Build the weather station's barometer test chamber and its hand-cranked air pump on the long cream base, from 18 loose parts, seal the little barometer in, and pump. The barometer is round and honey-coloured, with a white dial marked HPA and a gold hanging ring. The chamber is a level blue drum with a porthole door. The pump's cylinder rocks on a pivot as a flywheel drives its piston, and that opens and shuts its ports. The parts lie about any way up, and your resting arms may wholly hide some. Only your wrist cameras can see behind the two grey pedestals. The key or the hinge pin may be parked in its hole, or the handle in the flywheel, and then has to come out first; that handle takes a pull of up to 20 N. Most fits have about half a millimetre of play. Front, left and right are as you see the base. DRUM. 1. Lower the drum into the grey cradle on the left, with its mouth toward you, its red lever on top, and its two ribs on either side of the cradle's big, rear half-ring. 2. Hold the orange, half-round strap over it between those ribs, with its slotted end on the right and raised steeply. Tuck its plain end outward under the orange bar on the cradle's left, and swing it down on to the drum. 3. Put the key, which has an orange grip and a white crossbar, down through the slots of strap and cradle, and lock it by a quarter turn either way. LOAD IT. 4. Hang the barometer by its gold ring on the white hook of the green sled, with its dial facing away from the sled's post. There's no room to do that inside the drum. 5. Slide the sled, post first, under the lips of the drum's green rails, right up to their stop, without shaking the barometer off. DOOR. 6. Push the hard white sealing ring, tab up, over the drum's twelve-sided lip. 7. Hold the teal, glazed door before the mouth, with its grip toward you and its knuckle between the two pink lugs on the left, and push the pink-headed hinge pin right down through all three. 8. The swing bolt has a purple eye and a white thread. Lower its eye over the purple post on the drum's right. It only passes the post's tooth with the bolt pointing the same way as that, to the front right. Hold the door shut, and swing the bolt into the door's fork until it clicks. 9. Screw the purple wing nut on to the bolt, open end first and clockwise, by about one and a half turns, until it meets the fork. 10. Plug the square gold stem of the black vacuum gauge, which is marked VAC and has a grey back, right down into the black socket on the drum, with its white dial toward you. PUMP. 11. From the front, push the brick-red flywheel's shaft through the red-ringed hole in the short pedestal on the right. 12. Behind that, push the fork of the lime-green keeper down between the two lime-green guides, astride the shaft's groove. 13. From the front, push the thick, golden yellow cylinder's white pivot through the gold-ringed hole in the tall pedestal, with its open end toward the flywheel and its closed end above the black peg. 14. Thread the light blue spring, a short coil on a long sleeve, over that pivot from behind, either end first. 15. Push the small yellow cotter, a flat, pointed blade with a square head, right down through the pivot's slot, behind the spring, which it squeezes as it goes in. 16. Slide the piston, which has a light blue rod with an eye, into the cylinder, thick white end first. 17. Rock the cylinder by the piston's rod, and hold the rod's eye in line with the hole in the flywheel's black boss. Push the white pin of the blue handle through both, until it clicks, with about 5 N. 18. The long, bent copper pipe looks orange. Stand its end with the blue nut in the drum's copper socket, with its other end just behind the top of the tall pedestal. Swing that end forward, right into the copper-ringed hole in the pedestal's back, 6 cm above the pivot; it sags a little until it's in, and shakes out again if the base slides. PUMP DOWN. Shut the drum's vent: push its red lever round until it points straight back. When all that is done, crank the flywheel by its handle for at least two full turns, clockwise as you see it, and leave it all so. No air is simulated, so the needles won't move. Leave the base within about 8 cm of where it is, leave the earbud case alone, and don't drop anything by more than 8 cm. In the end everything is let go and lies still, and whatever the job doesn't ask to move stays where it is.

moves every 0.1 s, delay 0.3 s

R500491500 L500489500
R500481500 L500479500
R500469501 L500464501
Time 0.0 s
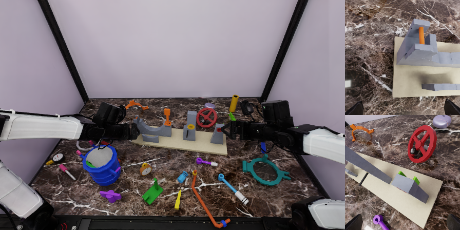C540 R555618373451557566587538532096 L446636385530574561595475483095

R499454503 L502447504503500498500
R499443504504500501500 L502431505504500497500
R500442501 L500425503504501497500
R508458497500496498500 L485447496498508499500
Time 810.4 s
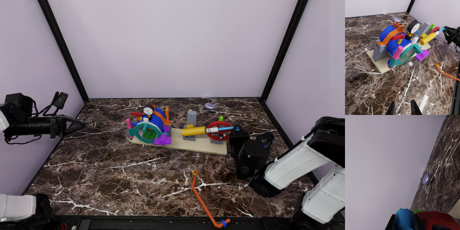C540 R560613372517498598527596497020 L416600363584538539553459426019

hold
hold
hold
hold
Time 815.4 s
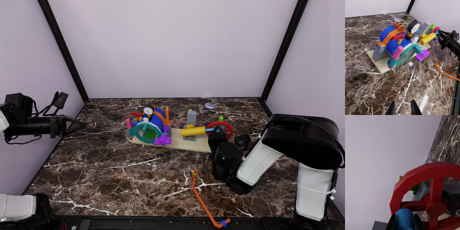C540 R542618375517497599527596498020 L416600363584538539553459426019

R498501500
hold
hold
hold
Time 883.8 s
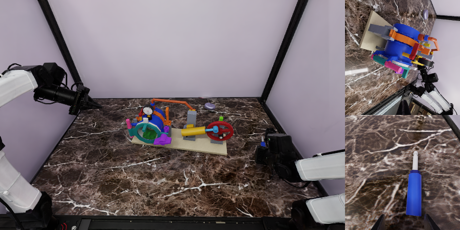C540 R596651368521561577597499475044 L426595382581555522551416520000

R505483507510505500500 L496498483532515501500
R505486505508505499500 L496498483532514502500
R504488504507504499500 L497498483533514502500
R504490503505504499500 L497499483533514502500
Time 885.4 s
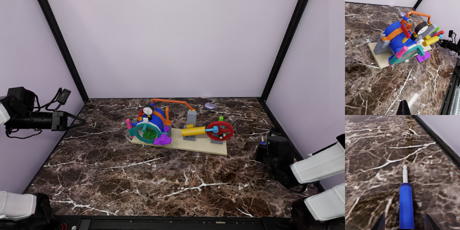C540 R598646371527550583594503467044 L416599365582543538557448436000

R499501500 L504500495511505498500
L505499497508504497500
L505498498505504496500
L505498499504503496500
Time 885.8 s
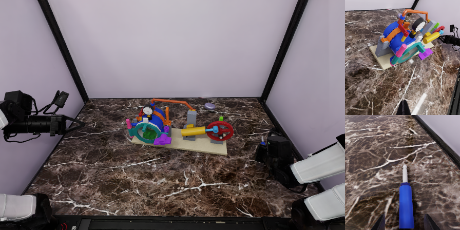C540 R598647371527550583595503468044 L415600363581542540557458429000

L504499499503503496500
L505499499503503495500
L504499498502503496500
L503500499501502497500
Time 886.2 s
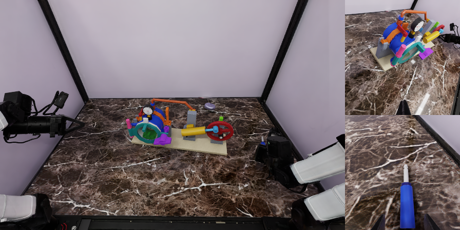C540 R598647371526550583595503468044 L415600363582541540556460428000

hold
hold
hold
L500502500
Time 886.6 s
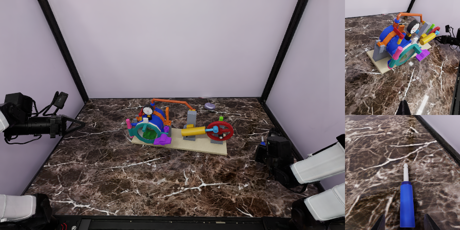C540 R598647371526550582595503468044 L416599363584537539553460425000

L499502500
L499502500
L500502500
hold
hold
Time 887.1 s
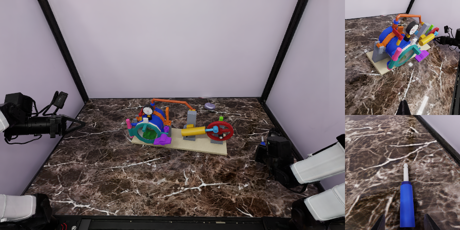C540 R598647371526550582595503468044 L416599363584537539553459425000

hold
R500499504501500500500
R500498508502499500500
R501499510
R503499512
R504497515503500500500
R504494517504500500500
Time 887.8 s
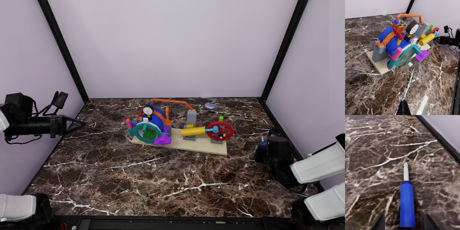C540 R598648371526551582595503468044 L416599363584537539553459425000

R502493518504500500500
R502493516504500499500
R502494515504500499500
R502496515504500499500
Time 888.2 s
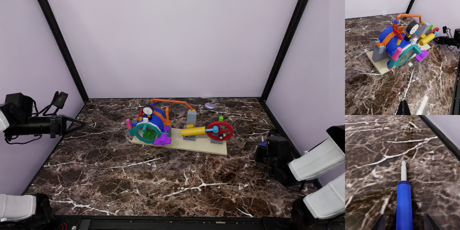C540 R599650372526552581595503468044 L416600363584537539553459425000

R503497515504500500500
R502496515504500500500
R503495515504500500500
R502495515504500499500
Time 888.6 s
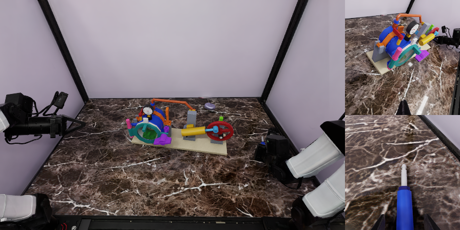C540 R600651374527553581595502468044 L416600363584537539553459425000

R503498514503500499500
R504499514
R504500511
R502500508
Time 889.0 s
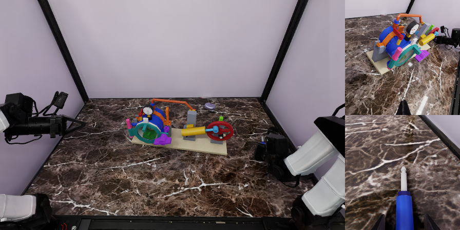C540 R600652376527552581594502467044 L416600363584537539553459426000

R501500506
R500500505
R500500505
R500500505
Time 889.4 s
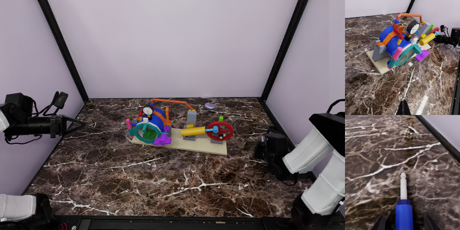C540 R601651378527551582594502467044 L416600363584537539553459426000

R501500504
R501500502
hold
hold
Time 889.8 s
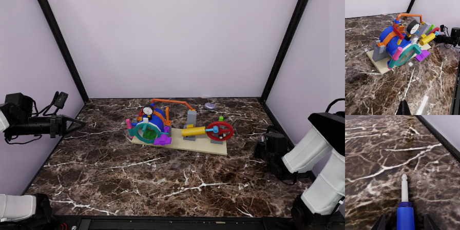C540 R601651379527550582594502467044 L416600363584538539553459426000

hold
R500500500500500500460
R500500500500500500460
R500500500500500500472
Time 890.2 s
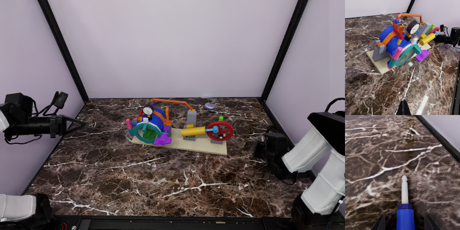C540 R601651379527550582595502467044 L416600363584538539553459426000

R500500500499500500484
R500500500499500500484
R500500500499500500484
hold
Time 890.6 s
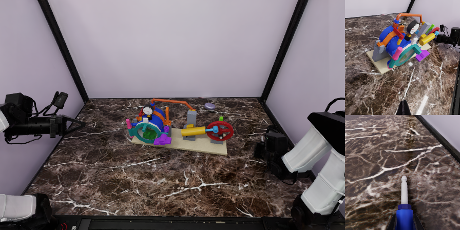C540 R601651379527550582595502468017 L416600363584538539553459426000

hold
hold
hold
hold
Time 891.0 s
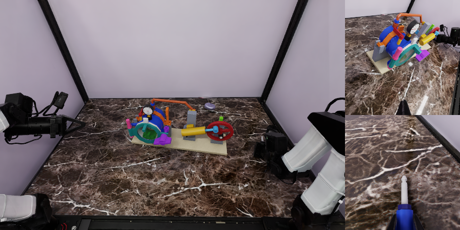C540 R601651380527550582595502468017 L416600363584538539553459426000

hold
hold
hold
hold
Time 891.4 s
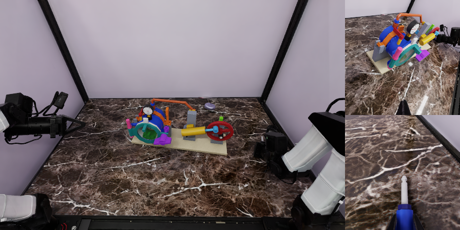C540 R601651380527551582595502468017 L416600363584538539553459426000

R500494499
R500487500
R500478500
R500470501
R500467493
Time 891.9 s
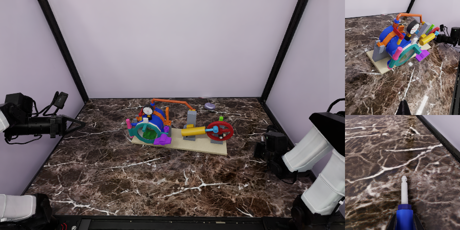C540 R601651379527552581595502468017 L416600363584538539553459426000

R501469482
R498477468496500500490
R495486460494499501490
R483499458489499502490
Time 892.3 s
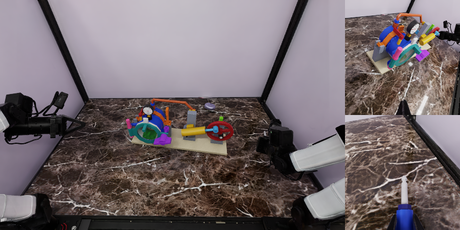C540 R601637377527547584595504468017 L416600363584538539553459426000

R472512459484500504490
R477522469483501503490
R477516477485504502490
R477503482489506502490
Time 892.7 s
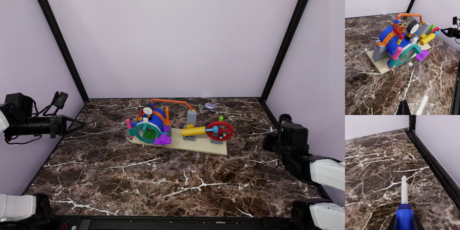C540 R594629368520549585596507473017 L416600363584538539553459426000

R471492486493506502490
R465487486496505501490
R471488485497507499490
R472488484498507498490
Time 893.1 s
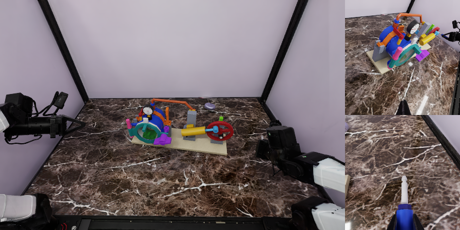C540 R585631363517559579597506475017 L416600363584538539553459426000

R473484485501506497490
R473480486504506496490
R474479486506505495490
R473477487508504496490
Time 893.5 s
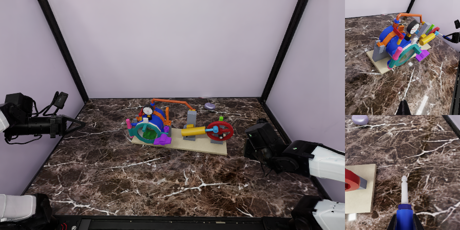C540 R572627359515563577597505477017 L416600363584538539553459426000

R473476488510504496490
R473477488511503496490
R469482492511503496490
R469486496511503497490
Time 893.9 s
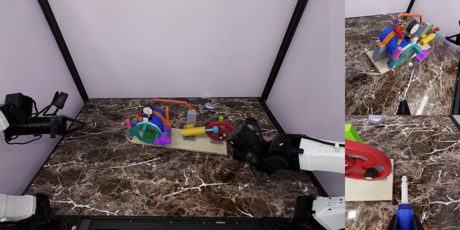C540 R559621355514560579598503480018 L416600363584538539553459426000

R471490499510503498490
R478491501510503499490
R483494503509503499490
R486497505508503499490
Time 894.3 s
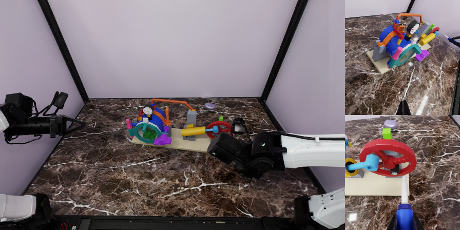C540 R548618352513556582598502483017 L416600363584538539553459426000

R486500506507502498490
R486500506506502499490
R486498506506502500490
R486496506507502501490
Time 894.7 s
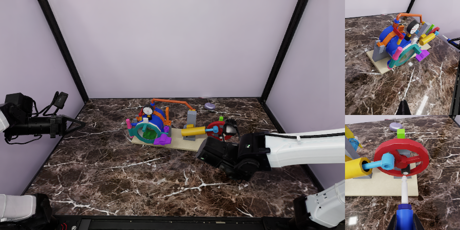C540 R543619353515554583598501482017 L416600363584538539553459426000

R487496505507501501490
R488497505507501501490
R488497505506501501490
R490496504506501500490
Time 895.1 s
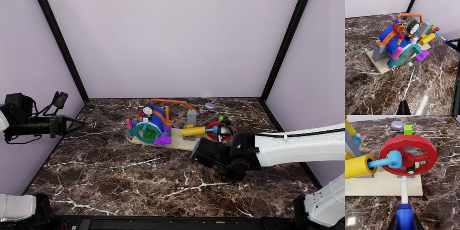C540 R540621354515554583598501482018 L416600363584538539553459426000

R492495504506501500490
R495494503506501500490
R496494502506501500490
R496494502506501500490
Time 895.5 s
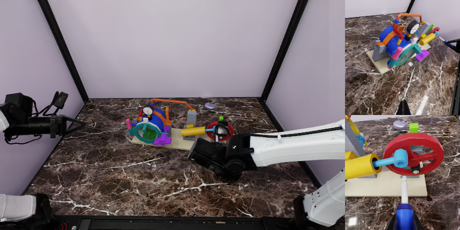C540 R538622354514554583598502482018 L416600363584538539553459426000

R497494502506501499490
R497495502505501499490
R498496502504501500490
R500497502
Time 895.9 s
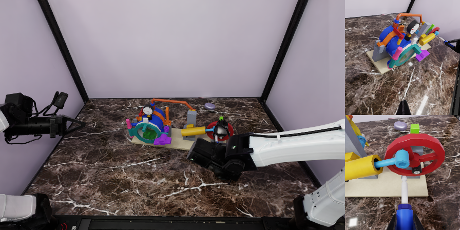C540 R537621354514552584598502482018 L416600363584538539553459426000

hold
hold
hold
hold
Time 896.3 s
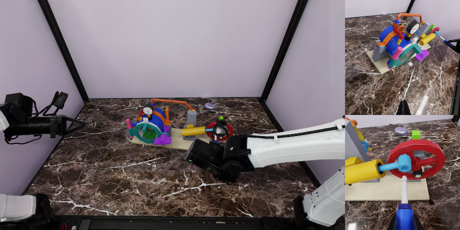C540 R537620355515549586598502481018 L416600363584538539553459426000

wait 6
R500501501
R500501503499500502490
R500501504
R500501505
R501502505
R504503505
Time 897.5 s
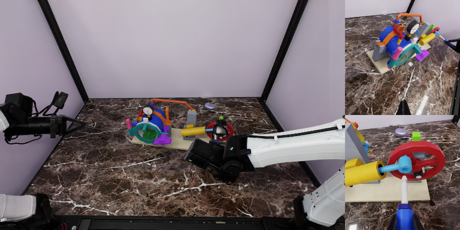C540 R536620356514548586598504481017 L416600363584538539553459426000

R505503505498499498490
R506504504497499498490
R504505503497499498490
R504505502497499498490
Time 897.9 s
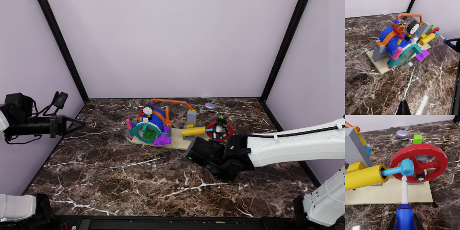C540 R536619357514548587598506481017 L416600363584538539553459426000

R503506501497499498490
R503506500497499498490
R503506500497499498490
R503505500497499499490
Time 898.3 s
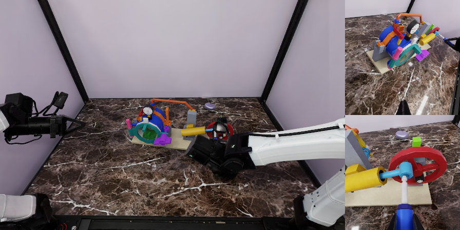C540 R537619357515548587598505481018 L416600363584538539553459426000

R503505500
R502504500
hold
hold
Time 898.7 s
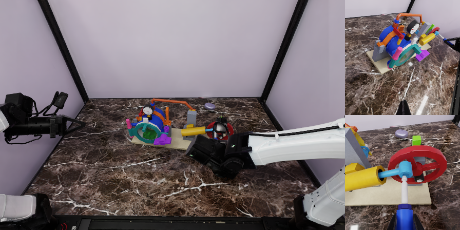C540 R537620358515549586598503481018 L416600363584538539553459426000

hold
hold
hold
R501499502
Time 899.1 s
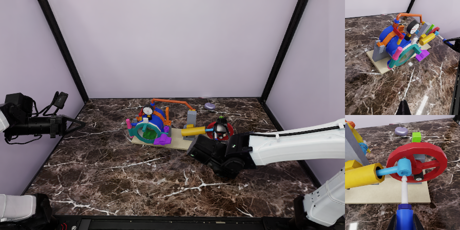C540 R537620357514550585598503482018 L416600363584538539553459426000

R501499503
R501499503
hold
hold
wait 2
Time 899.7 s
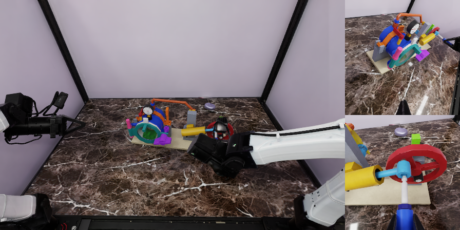C540 R538620358514550585598503481018 L416600363584538539553459426000

R500500501501500499490
R501500503
R501500502
R501500502
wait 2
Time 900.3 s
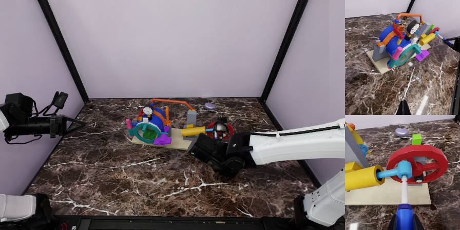C540 R538620359514550586598503482018 L416600363584538539553459426000

R501500503
R501500506
R501500505
R500500504
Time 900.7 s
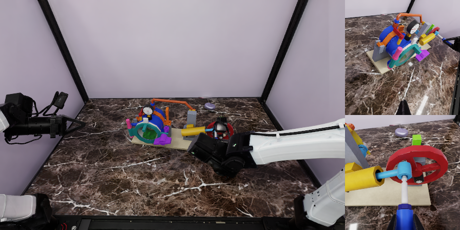C540 R538620359514549586598503482018 L416600363584538539553459426000

hold
hold
hold
hold
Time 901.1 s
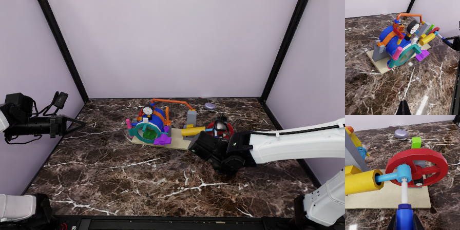C540 R538620360515549586598503482018 L416600363584538539553459426000

R499501502
R498500503499500501490
R499500504
R499500505
R500500505
R500499505
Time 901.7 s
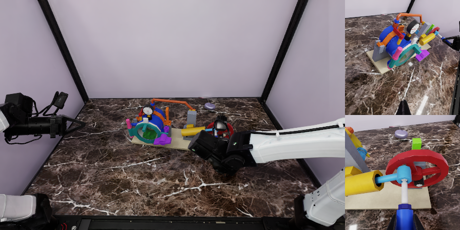C540 R538620361515549586598503481018 L416600363584538539553459426000

R500500503
hold
hold
hold
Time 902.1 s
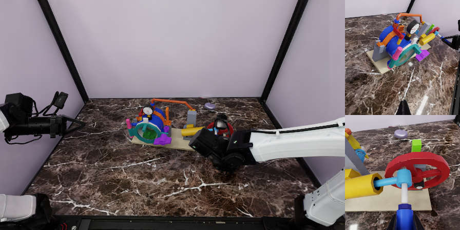C540 R538620362515550586598503481018 L416600363584538539553459426000

hold
R499501500
R500502500
R501504500
R502505499
R502506499
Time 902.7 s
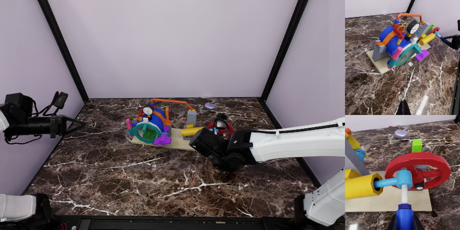C540 R538621362514550586598503481018 L416600363584538539553459426000

R503506499
R503505500
R504505500
R504505500
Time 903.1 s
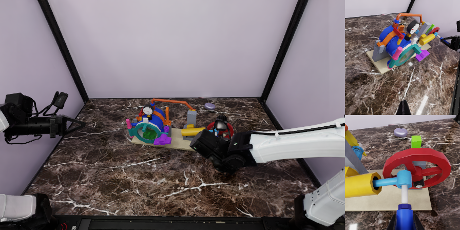C540 R539622362514550585598503482018 L416600363584538539553459426000

R505505499
R505505499
R504505499
R504505500
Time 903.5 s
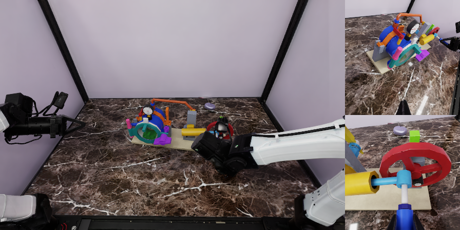C540 R540625362514550585598504482018 L416600363584538539553459426000

R504505500
R505505499
R505505499
R505505499
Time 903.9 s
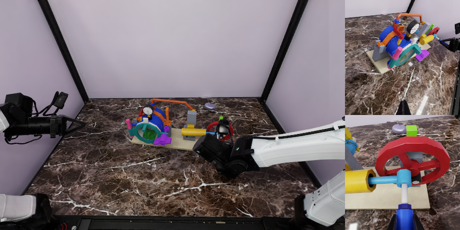C540 R541626361514550585598504482018 L416600363584538539553459426000

R504505500
R504505500
R504505500
R504505499
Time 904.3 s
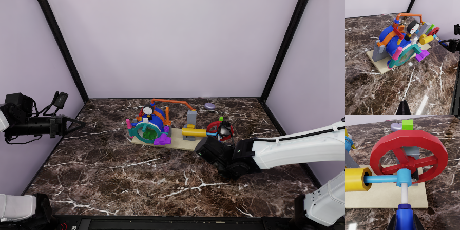C540 R543628361514550585598504482018 L416600363584538539553459426000

R503505500
R502504500
R502504501
R502505500
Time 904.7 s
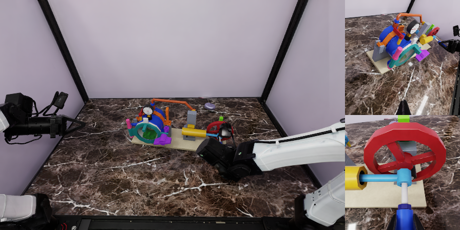C540 R544630361514550585598504482018 L416600363584538539553459426000

R503506500
R503506500
R502506500
R502506500
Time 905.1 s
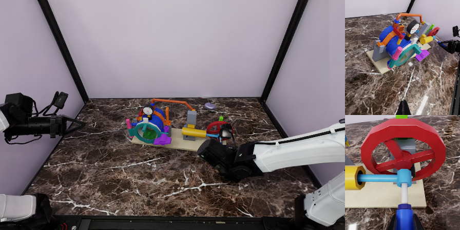C540 R544631361514550586598504482018 L416600363584538539553459426000

R502507500
R503508500
R504509500499500498490
R503507500
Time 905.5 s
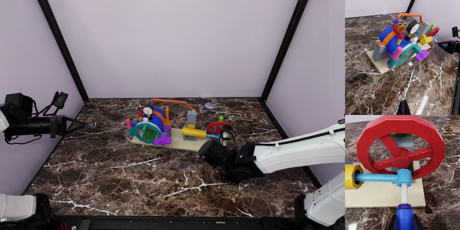C540 R545632361513550586598505482018 L416600363584538539553459426000

R502505500
R501504500
R500504500
R500504500
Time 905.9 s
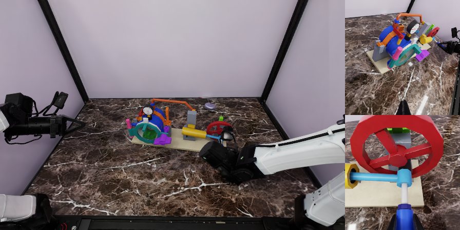C540 R546633361514550586598504482018 L416600363584538539553459426000

R500504500
R500504500
R500504500
R501502500
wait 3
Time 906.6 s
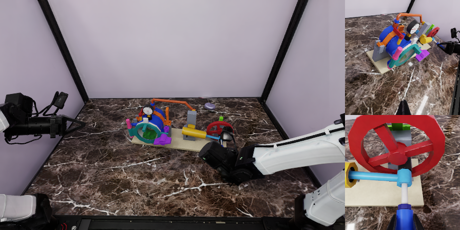C540 R546634361514550585598503482018 L416600363584538539553459426000

R501500501
R501500502
R501500502
hold
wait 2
